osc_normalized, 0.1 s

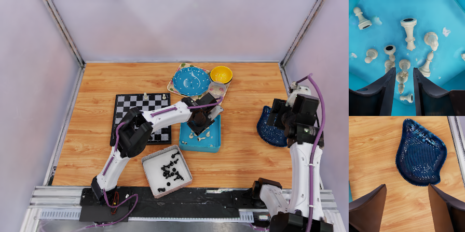R 254 -369 221, 73 -18 -65, -24 -97 0, 60. L 294 -73 37, 22 -28 -94, -80 -61 0, 24. Camera -169 11 958, 51 2 -86, 2 -100 -2

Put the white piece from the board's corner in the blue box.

[0.000, 0.000, 0.000, 0.000, 0.000, 0.000, -0.39, -0.002, 0.004, 0.061, 0.000, 0.000, 0.000, 0.40]
